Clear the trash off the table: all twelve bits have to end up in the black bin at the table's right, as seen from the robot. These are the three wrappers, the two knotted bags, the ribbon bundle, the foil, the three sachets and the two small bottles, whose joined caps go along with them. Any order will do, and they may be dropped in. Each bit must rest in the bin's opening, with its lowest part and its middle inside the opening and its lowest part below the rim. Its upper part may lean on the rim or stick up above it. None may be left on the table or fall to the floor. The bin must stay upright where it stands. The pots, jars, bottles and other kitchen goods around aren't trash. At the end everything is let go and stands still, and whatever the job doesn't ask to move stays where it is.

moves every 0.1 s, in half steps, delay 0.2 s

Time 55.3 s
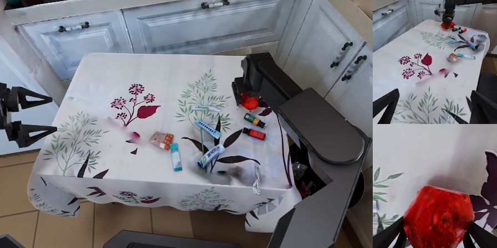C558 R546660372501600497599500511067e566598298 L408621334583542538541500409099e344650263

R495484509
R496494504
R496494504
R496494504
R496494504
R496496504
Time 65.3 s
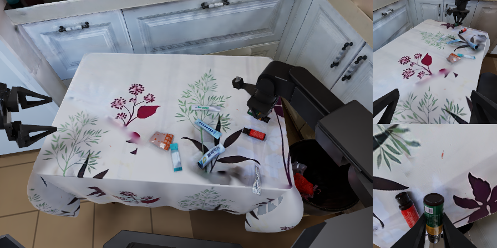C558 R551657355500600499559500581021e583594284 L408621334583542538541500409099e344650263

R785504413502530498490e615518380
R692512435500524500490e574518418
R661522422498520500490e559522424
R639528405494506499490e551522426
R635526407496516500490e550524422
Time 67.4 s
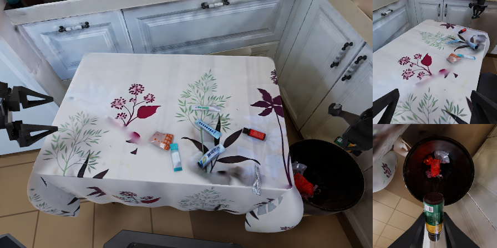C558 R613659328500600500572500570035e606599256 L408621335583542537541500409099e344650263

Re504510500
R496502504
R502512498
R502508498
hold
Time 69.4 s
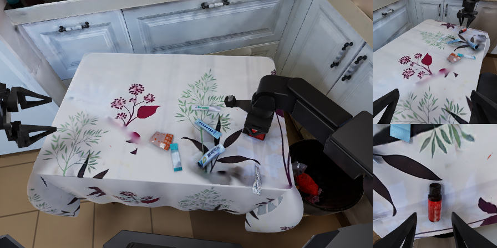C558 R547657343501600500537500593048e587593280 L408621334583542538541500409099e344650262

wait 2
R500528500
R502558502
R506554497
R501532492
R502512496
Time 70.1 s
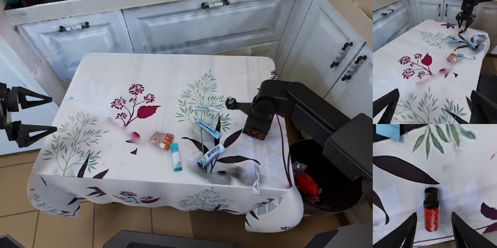C558 R548663343500600501538500593048e588595281 L408621334583542538541500409099e344650263

R502510496
R504508496
R504510496
R504512496
R502510496498500498460
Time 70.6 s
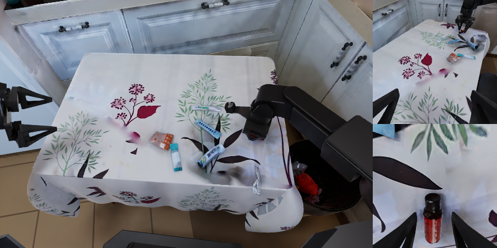C558 R547666343499600501538500593048e588597282 L408621334583542538541500409099e344650263

R502508496498500498460
R502506496500500500467
R502506496500500500482
R502506496498500498479
R502504496498500498479
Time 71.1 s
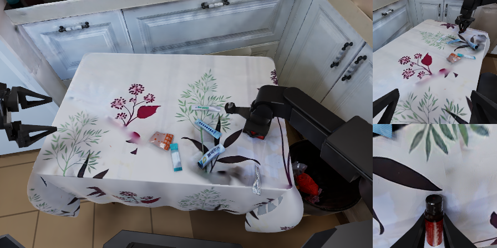C558 R547667343499600501538500593022e588597282 L408621334583542538541500409099e344650263

R502506496498500498479
R502478496
R502450496
R500438504
R499430512508500501490e484454485
R499454512506500501490e485466491
R503472512
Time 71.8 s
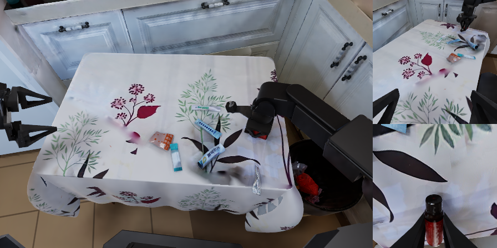C558 R548662341500600497537503593022e588595280 L408621334583542538541500409099e344650263

R499484510
R499488508
R499488508
R499488508
R499488506
R498490504
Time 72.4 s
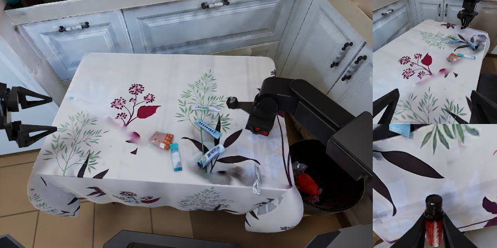C558 R548658342500600499537501593022e587592279 L408621334583542538541500409099e344650263

R500492504
R500496502
hold
hold
hold
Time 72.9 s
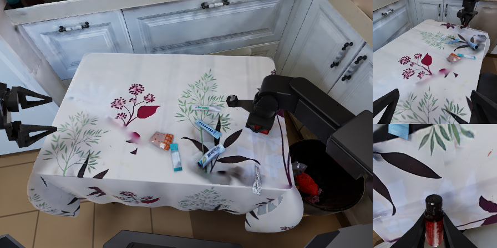C558 R548657343500600499538501593022e588592278 L408621334583542538541500409099e344650263

R536498502500508500490e513502489
R635494502502524500490e546512455
R752496484504548502490e586528415
R703500484504544502490e571524429
R717512454502546500490e567530423
R706520427498536498490e555530426
R697520423500540500490e552532424
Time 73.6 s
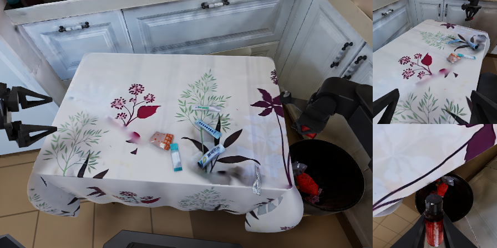C558 R585657339499600500558500581022e599595266 L408621335583542537541500409099e344650263

R612518452500526502490e532522457
R523504492
R491496507
R492498505
hold
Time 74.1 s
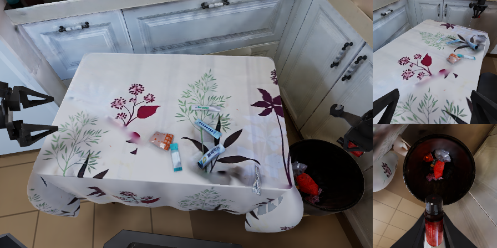C558 R614660328500600500573501569022e607600255 L409621335583542537541500409099e344650263

hold
hold
R498498500500498500533
R498496500500500500533
R498498500500500500528
R498498500500500500508e506510497
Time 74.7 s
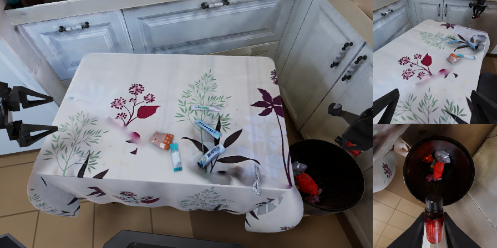C558 R613659328500600500572500569036e606599256 L408621335583542537541500409099e344650263

Re506510497
R496506498
R503516492
R503512492
R503508494
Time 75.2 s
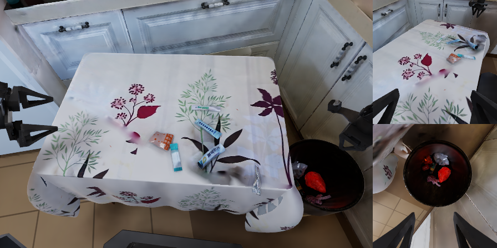C558 R612657329500600502571499570054e607600255 L408621335583542537541500409099e344650263

R502502498
hold
hold
R471492515502488500500e491494513
R395480549506456497500e472480543
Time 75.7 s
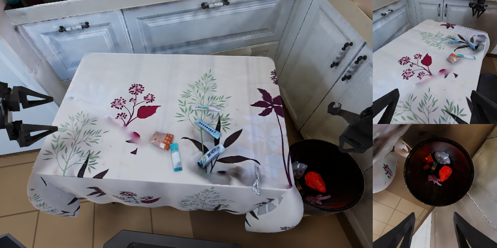C558 R613658328500600500572500570054e606600256 L408621335583542537541500409099e344650263

R285466579510416495500e442462583
R179456579510380495500e410448614
R273472539504418496500e434466578
R272490492500414498500e427472572
R249502448496392500500e413476575
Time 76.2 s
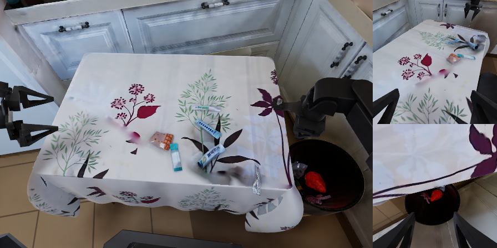C558 R571653340501600506523494597054e596594269 L408621335583542537541500409099e344650263

R296498454496416496500e424478564
R314502433495420494500e416478561
R361510418492424497500e432488545
R377510420492434497500e434490541
R434504461496468496500e460492522
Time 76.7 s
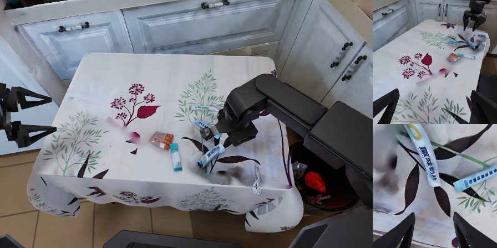C558 R524654330499600502453497588054e578589285 L408621334583542538541500409099e344650262

R491498491
hold
R500496502
R500496502
R500496502
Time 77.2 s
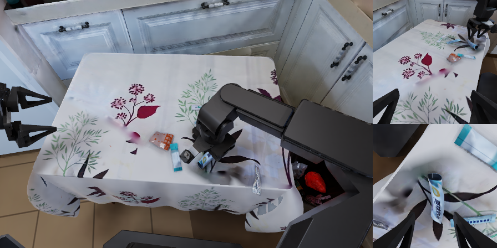C558 R512655322501600499434501576054e570587290 L408621334583542538541500409099e344650263

R500496502
R500496504
R500498502
hold
hold
hold
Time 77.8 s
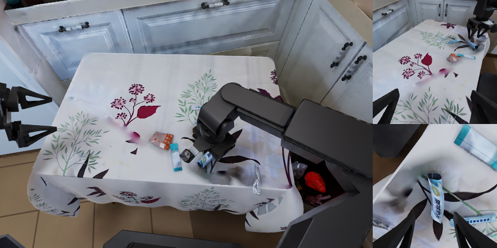C558 R512655322501600499435501576054e571588290 L408621334583542538541500409099e344650263

hold
R498518500
R498536500
R500552498
R499552492
R497536490
R497522490
R497512494
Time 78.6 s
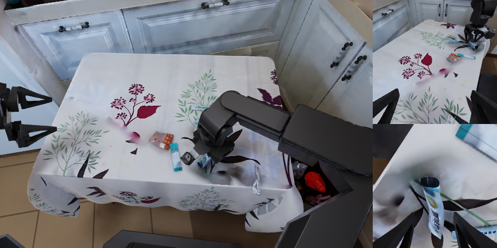C558 R513664323500600499436501577054e573595293 L408621334583542538541500409099e344650263

R497510494
R499510494
R499510494
R499506494502498500460
R497504494502498500460
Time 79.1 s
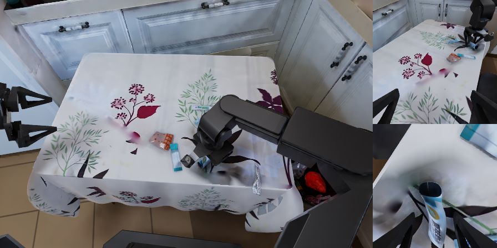C558 R512666323500600499436501577054e573597294 L408621334583542538541500409099e344650263

R497502494500496500461
R500502496500496500481
R498502496500498500483
R498502496500498498484
R500502496500498498484
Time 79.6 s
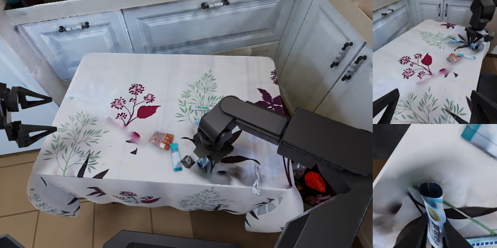C558 R512667323499600499436500577017e574597294 L408621334583542538541500409099e344650263

R498476496
R500446498
R500434504
R499438512506500497490
R501470510
R501490510
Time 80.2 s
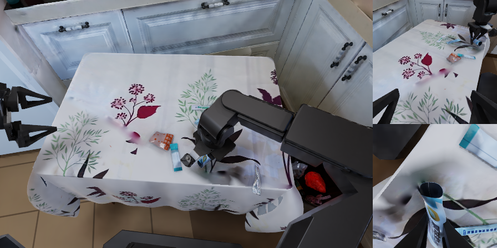C558 R512659321499600498434501575017e573592291 L408621334583542538541500409099e344650263

R501496506
R501496506
R501496506
R501496506
R498494504
R498494504
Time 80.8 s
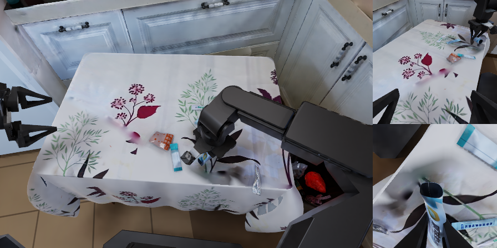C558 R512657322500600499434501575017e572590290 L408621334583542538541500409099e344650263

R498496502
hold
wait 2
R515496513502512502490e511500493
R563492544506540503490e538500474
R637486579510578503490e575504446
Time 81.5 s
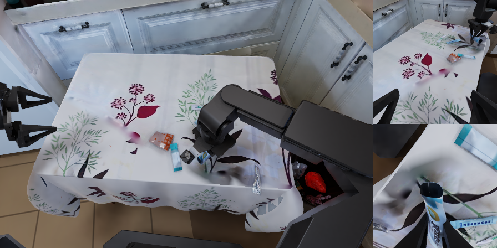C558 R512656322500600499435501576017e573589289 L408621334583542538541500409099e344650263

R721484594511614505490e606510417
R781490578509634505490e616520398
R817502536504640504490e613528388
R820516484499634506490e601536385
R788530441493618507490e584540393
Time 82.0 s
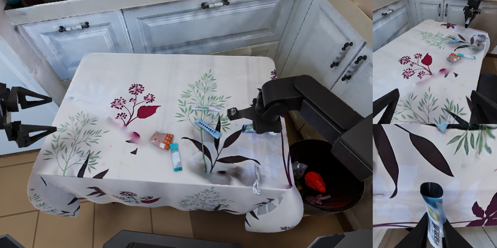C558 R557654340502600506515494599017e590591275 L408621334583542538541500409099e344650263

R724534425493594507490e562536413
R633526442495556507490e535524446
R550508475498520502490e514510478
R508500497
hold
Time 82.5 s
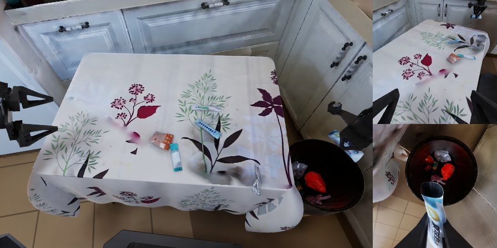C558 R612660327500600500582500557017e607598253 L408621335583542537541500409099e344650263

hold
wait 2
R498498500500500502534
R498496500500500500534
R500496500500500500527
R498496500500500502507e506512497
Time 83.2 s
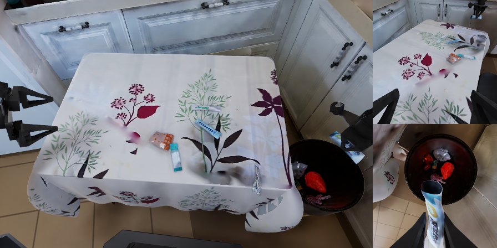C558 R613660327500600499583500556032e607599253 L408621335583542537541500409099e344650263

R498496502e506512497
R498506500
R505516493
R505512493
R502506496
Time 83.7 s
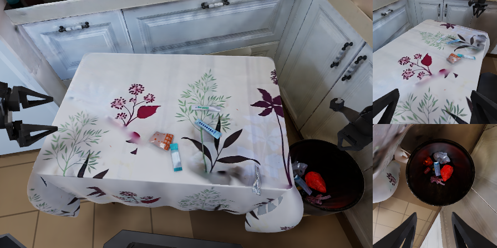C558 R611657328500600501582500557049e607599253 L408621335583542537541500409099e344650263

hold
hold
hold
hold
R485494512502498500500e495496509
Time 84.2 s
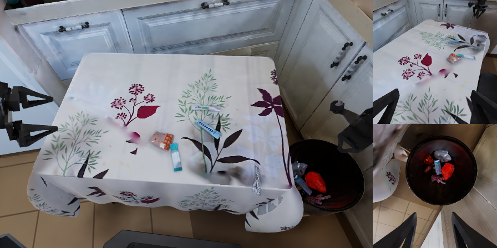C558 R612659327499600500583501556049e608600253 L408621335583542537541500409099e344650263

R448484540502494498500e481486530
R391474572504488498500e462472560
R320464602504478498500e436458593
R270466603504470498500e415452608
R242480586502468498500e399458611
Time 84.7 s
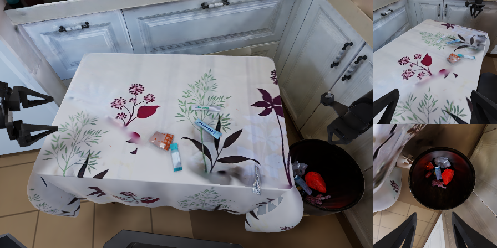C558 R601656336500600502583499556049e603597259 L408621335583542537541500409099e344650263

R230496555498468498500e389466608
R231510527496470498500e384472599
R250520498494472499500e384480585
R287524478494472499500e397488567
R340522471494478499500e418494547
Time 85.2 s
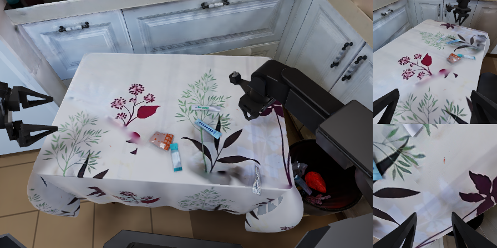C558 R540653353500600503571498571049e579589284 L408621335583542537541500409099e344650263

R403516474496486500500e448496526
R460506486498494500500e481498508
R489500493
R494500497
R494500497
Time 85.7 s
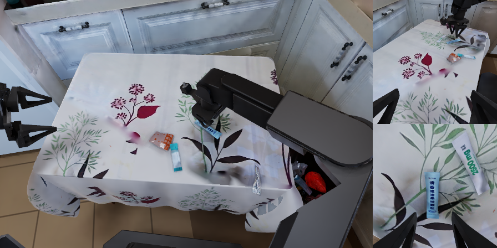C558 R511657350500600500562500579049e563587294 L408621334583542538541500409099e344650263

R494500497
R494500497
R496500496
R496500496
R496500496
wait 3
R498522500
R496538500
R500548496
R502532498
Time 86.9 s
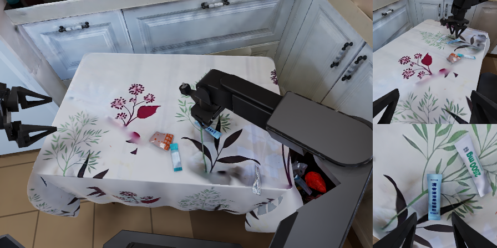C558 R510659349499600500562501579049e563588294 L408621334583542538541500409099e344650263

R504524498
R504522502
R506520499
R506520499
R506516501
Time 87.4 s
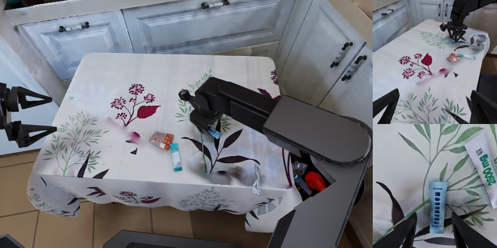C558 R509665349498600500562501579049e563591296 L408621334583542538541500409099e344650263

R506516501
R506518501
R506518501
R506518499
R506518499
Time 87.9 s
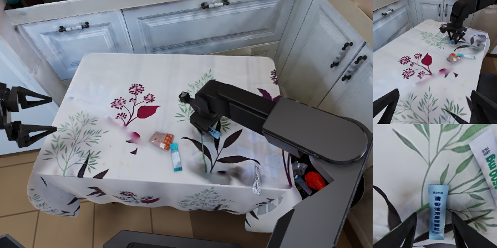C558 R509667349498600500562501579049e563592297 L408621334583542538541500409099e344650263

R506518499
R506518499
R506518499
R506518499
R506518499
R506518499
R506518499
R506518499
R506518499
R506512499500500496495
R506506499500500496495
R506506499500498496460
R504506500500500498460
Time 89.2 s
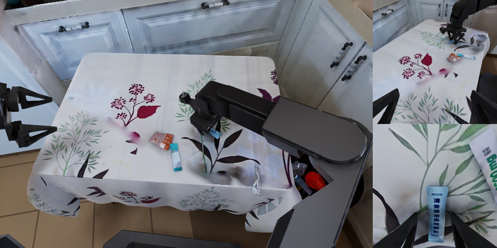C558 R510668349498600500562501578046e563593297 L408621334583542537541500409099e344650263

R504506500500500498472
R506506497500500496482
R506506499500500496482
R504504500500498498482
R504478500
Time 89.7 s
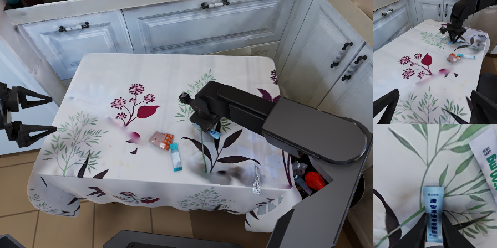C558 R510668349499600500562500579020e563592297 L408621334583542537541500409099e344650263

R506450499
R502438504
R501430512506502501490
R499452512504502502490
R501472514504504502490
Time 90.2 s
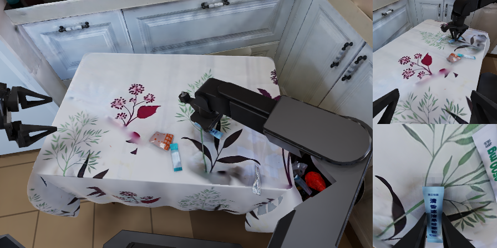C558 R510663347501600497560501580020e563590296 L408621334583542537541500409099e344650263

R499482512
R499484510
R499484510
R499484510
R499484508
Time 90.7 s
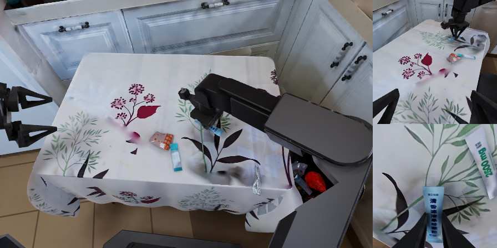C558 R510660347501600498561501580020e563589295 L408621334583542537541500409099e344650263

R498488504
R500494502
hold
hold
hold
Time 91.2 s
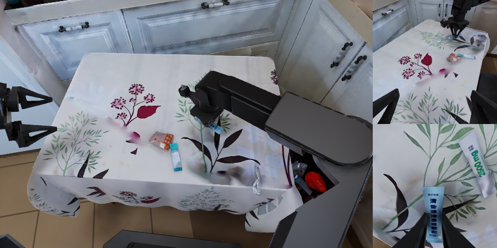C558 R510659348500600499561500579020e564588294 L408621334583542537541500409099e344650263

R523496508502510500490e513498493
R589488523506532497490e546498473
R682478532508564497490e591500444
R774476524510594497490e632508412
R823488494508608497490e646518391
R820504448502610502490e636530378
R794522410498606504490e620538375
